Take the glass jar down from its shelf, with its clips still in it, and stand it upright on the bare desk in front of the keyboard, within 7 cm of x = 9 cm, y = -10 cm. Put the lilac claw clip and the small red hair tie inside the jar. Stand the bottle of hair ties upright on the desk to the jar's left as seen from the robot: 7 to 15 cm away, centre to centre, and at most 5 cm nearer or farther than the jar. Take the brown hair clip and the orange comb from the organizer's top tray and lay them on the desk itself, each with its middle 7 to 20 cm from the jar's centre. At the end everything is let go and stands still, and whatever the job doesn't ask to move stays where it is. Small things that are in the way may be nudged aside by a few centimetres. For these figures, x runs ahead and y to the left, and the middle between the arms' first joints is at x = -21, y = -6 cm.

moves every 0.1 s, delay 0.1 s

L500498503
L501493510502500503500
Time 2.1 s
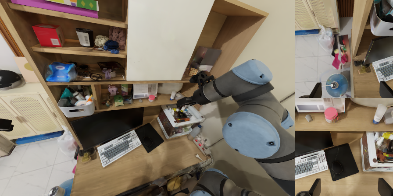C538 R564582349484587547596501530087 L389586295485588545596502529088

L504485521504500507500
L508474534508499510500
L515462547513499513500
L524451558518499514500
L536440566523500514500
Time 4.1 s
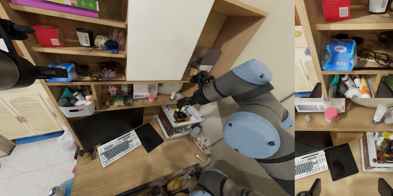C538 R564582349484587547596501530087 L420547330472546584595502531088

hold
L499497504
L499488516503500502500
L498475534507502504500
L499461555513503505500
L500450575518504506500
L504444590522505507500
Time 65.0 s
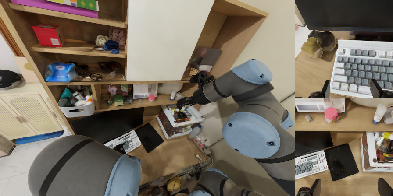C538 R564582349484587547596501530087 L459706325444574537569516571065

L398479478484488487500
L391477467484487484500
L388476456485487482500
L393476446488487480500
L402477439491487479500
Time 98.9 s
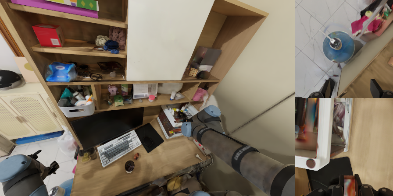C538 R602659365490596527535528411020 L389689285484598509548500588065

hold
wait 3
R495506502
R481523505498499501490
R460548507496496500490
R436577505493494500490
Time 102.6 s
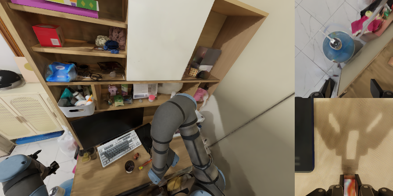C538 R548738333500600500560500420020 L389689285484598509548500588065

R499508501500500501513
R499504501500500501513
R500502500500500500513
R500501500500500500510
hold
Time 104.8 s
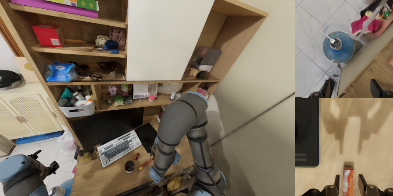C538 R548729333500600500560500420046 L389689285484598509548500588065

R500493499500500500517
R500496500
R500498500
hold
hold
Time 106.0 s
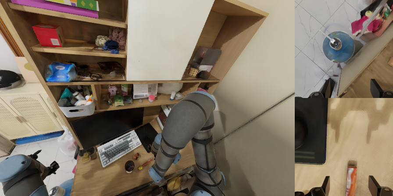C538 R546724337500600505564504423063 L389689285484598509548500588065

R435401583541462498500
R446415567534469498500
R440395566538468496500
R456420546528477497500
R449396547534475496500
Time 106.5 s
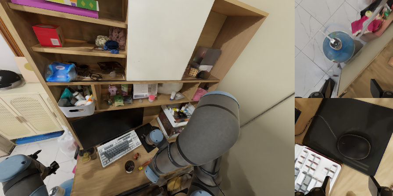C538 R531700358495592539586524455063 L389689285484598509548500588065

R446372545539474494500
R456392535533479495500
R457372531536479494500
R462363523537481494500
R472389516530486495500
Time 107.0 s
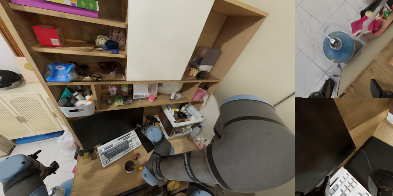C538 R517667371486573567595529487063 L389689285484598509548500588065

R477384511530488495500
R484389505528491495500
R489396502526493496500
R493416499521495497500
R496442499514497498500
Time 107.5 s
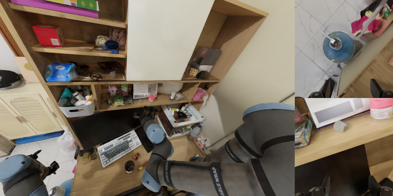C538 R510633374481550584597524508063 L389689285484598509548500588065

R498466499508498499500
R499482499504499500500
R499491500
R499495500
R499497500
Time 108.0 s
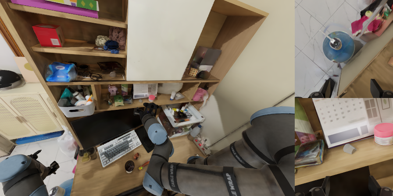C538 R509622374479543588597521512063 L389689285484598509548500588065

R499498500
hold
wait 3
R496498503501500499500
R485489510504499499500
R469477521510498498500
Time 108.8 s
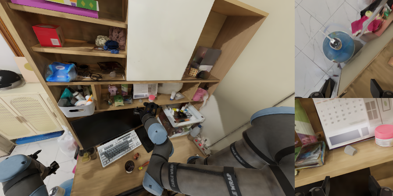C538 R509620374479542588597522513063 L389689285484598509548500588065

R452466533515498496500
R438459543520498495500
R430459551524500493500
R428465554526502492500
R432477553527504492500
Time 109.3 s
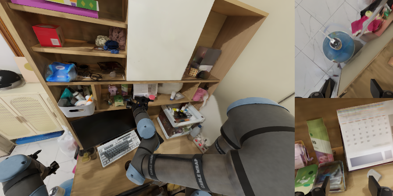C538 R492609386479525594597514518063 L389689285484598509548500588065

R441491549525506492500
R452503543522507492500
R464512535518508493500
R476514525513507495500
R486513516508505497500
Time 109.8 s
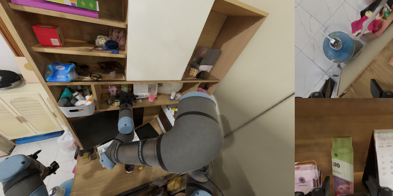C538 R476607399486504599599502514063 L389689285484598509548500588065

R493509509505503498500
R497506505
R499504503
R500503502
R500502501
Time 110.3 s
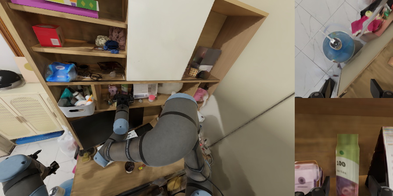C538 R474609401488500599599500512063 L389689285484598509548500588065

R501502501
hold
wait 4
R499500506499499500500
R497499512499498500500
R496499517500497500500
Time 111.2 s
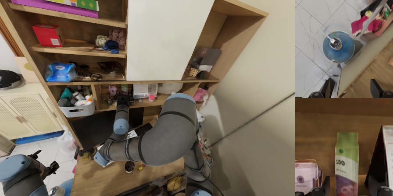C538 R474609402488500599599500512063 L389689285484598509548500588065

R495498521500496500500
R495499523500495500500
R496500519500496500500
R496500520500496500500
R496499520500496500500
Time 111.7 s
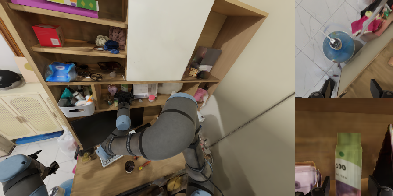C538 R473609408484500599599500516063 L389689285484598509548500588065

R496499521500496500500
R495499521500496500500
R495499521500496500500
R496500519500496500500
R497500516
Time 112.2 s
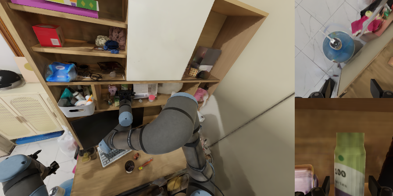C538 R472609415480500598598500520063 L389689285484598509548500588065

R498500511
R498500507
R499500504500500500460
R499500502500500500460
R499500501500500500460
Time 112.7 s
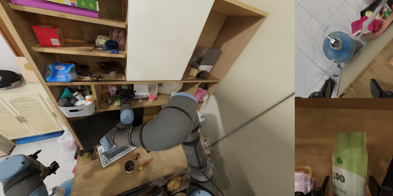C538 R472609417478500598598500522063 L389689285484598509548500588065

hold
R499500500500500500460
R499500500500500500460
R500500500500500500460
R500500500500500500460
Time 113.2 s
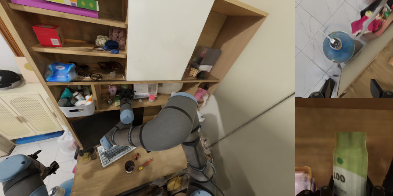C538 R472609417479500598598500521047 L389689285484598509548500588065

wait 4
R500494498502500501490
R501488497503499501490
R501482495504499501490
R501478495505499501490
R501474494506499502490
R501475494506499502490
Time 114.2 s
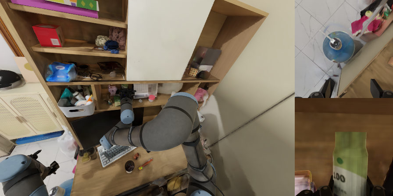C538 R472606417478497598598499522047 L389689285484598509548500588065

R500481495504499502490
R500486497503499501490
R500491498
R500494499
R500496499
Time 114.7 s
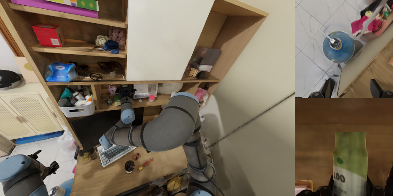C538 R472602416477494597597500523047 L389689285484598509548500588065

R500496499
R500497499
R500497499
hold
hold
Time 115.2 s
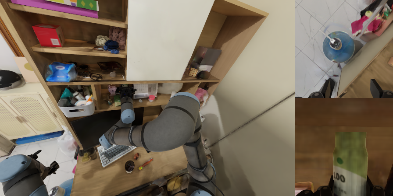C538 R472601415477493597597500523047 L389689285484598509548500588065

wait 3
R504501496
R508501491
R512502487
R514501484500499500490
R515501482
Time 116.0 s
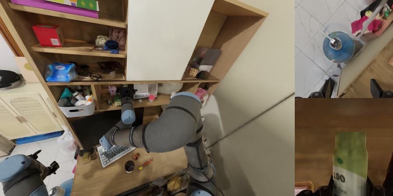C538 R474601413477493597597500523047 L389689285484598509548500588065

R512501486
R513501485
R513501485500499500490
R514501484
R515501482500498500490
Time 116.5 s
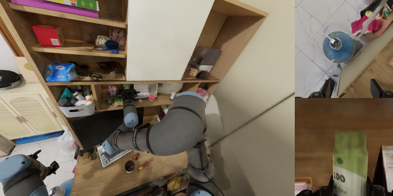C538 R477601408476493597597500524047 L389689285484598509548500588065

R516501482
R513501486
R513501486
R514501486
R516501485499499500490
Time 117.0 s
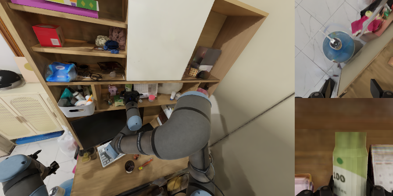C538 R481601404475493596597500525047 L389689285484598509548500588065

R514501487
R516501489498499499490
R517501490
R520501490498499499490
R517502492
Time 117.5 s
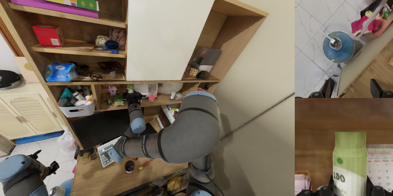C538 R486601400474494596597500526047 L389689285484598509548500588065

R519502493497499499490
R520502494497499499490
R522502495497499499490
R523502495497499499490
R522503495497499499490
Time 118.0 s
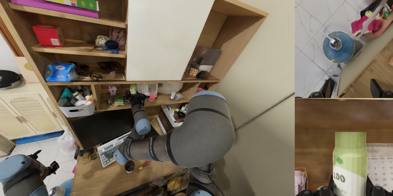C538 R491601398473496596596500527047 L389689285484598509548500588065

R521507496497499499490
R520510496497499499490
R515510498
R511514499
R508517500
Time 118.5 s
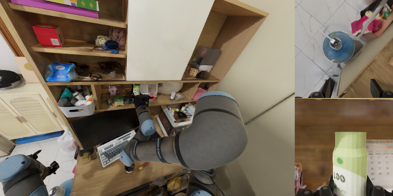C538 R497603396472499596596500528047 L389689285484598509548500588065

R506519500
R504520501
R502519501
R502514501500500500523
R501510501500500500523
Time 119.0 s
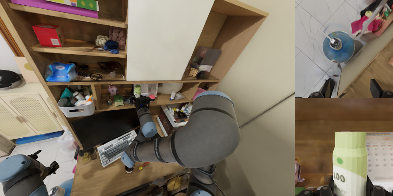C538 R498607396471500596596500529047 L389689285484598509548500588065

R501507501500500500523
R501505500500500499523
R501504500499500499520
R501503500
R501503501
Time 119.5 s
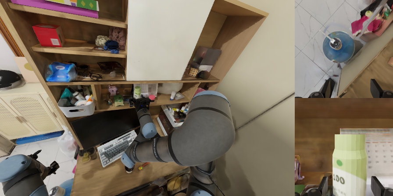C538 R498609396471500596596500529070 L389689285484598509548500588065

R500501501
R501500501
R500499500
hold
hold
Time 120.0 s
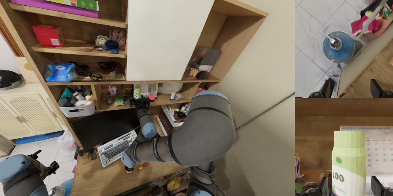C538 R498609396471501596596500529070 L389689285484598509548500588065

hold
R500498500494500498500
R500497499487500496500
R500496499481500494500
R500496499477500493500
R501496499474500492500
R502496499473501492500
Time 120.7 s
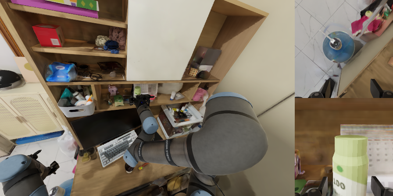C538 R498608396472518594596500529070 L389689285484598509548500588065

R502496498473501491500
R502495498473501491500
R503495497472500491500
R503494497472500491500
R503496498479500494500
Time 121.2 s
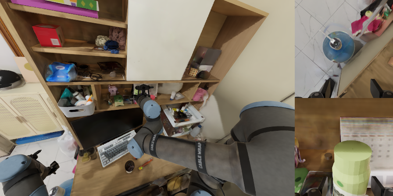C538 R498607396475546585596500529070 L389689285484598509548500588065

R502497498485500496500
R502498499492500498460
R501499499496500499460
R500499500498500499460
hold
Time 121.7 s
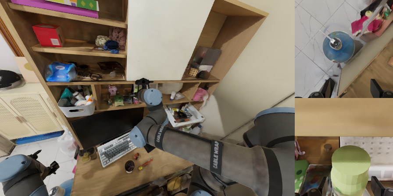C538 R499606395476557579596500529063 L389689285484598509548500588065

R500500500500500500460
R500500501500500500460
R500500500500500500460
R500500500500500500460
hold
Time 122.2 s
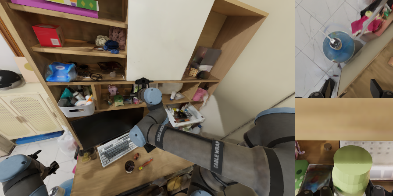C538 R499606395477558578596500529047 L389689285484598509548500588065

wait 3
R501496496
R502491492
R503487489
R504485486
R505484484
R505484484
R505484484
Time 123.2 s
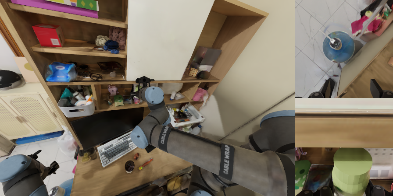C538 R500601392477558578596500529047 L389689285484598509548500588065

R504488488
R503492491
R502496495
R501499497
hold
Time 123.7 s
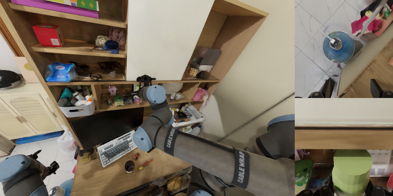C538 R501598389477558578596500529047 L389689285484598509548500588065

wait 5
R499505489
R500519461499501501490
R504537429499502501490
R511553405
R517560400501502501490
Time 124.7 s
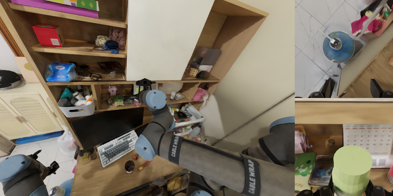C538 R501604378477558578596501528047 L389689285484598509548500588065

R519553416502502501490
R515539443
R511524467
R506513484
R503506492
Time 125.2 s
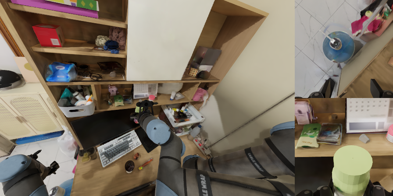C538 R505617357478557579596501526047 L389689285484598509548500588065

R501502497
hold
hold
hold
hold
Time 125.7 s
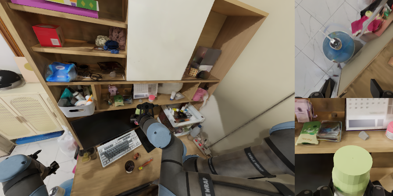C538 R505618357478557579597501526047 L389689285484598509548500588065

R497503499
R488513496499500500490
R474528490497501500490
R459546483496502500490
R445566474494503499490
R435585464494504499490
R430601453494505498490
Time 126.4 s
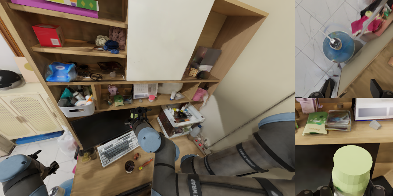C538 R494630352480560577597501524047 L389689285484598509548500588065

R446582461495504499490
R449591454496505498490
R453600448497505498490
R456614439499506498490
R467592450500505499490
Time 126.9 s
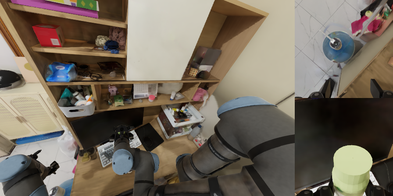C538 R478656340484564575598501520047 L389689285484598509548500588065

R475597447501505499490
R484599446503505500490
R491604444504505500490
R498605445505504501490
R506597451506503501490
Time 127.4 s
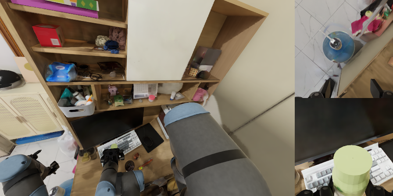C538 R470690322490563577599499514047 L389689285484598509548500588065

R510585459506503502490
R512568468506502502490
R511550478504501501490
R508532486503501501490
R505518492
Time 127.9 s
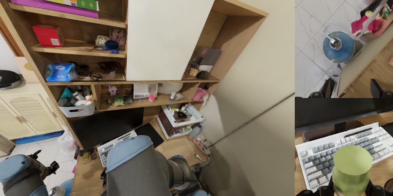C538 R473711311491558581599500512047 L389689285484598509548500588065

R502509496
R501504498
R500502499
hold
hold
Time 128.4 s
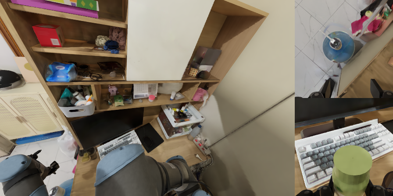C538 R473713310491557581599500511047 L389689285484598509548500588065

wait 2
R500506500
R500512500
R500518500
R500521500
R500517500
R500515500
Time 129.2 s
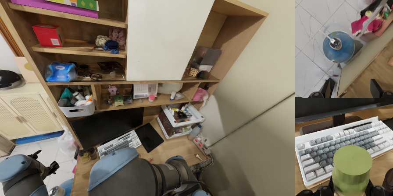C538 R473717310491557581599500511047 L389689285484598509548500588065

R500513500
R500509500500500500523
R500506500500500500523
R499503500500500500523
R499501500500500500523
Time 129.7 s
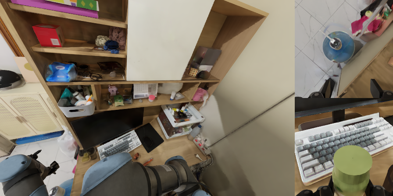C538 R474721310491557582599500511048 L389689285484598509548500588065

R499500500500500500520
hold
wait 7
R501496496
R501491492
R502488488
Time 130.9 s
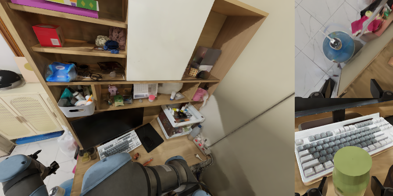C538 R473721310491557582599500511070 L389689285484598509548500588065

R502485484
R502484483
R502483482
R502487486
R502487486
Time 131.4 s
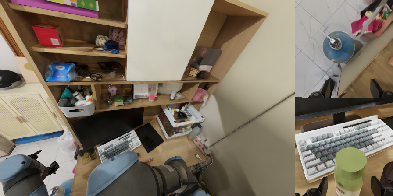C538 R474716305491557582599500511070 L389689285484598509548500588065

R502486486
R502485485
R502484484
R503483483
R503483482
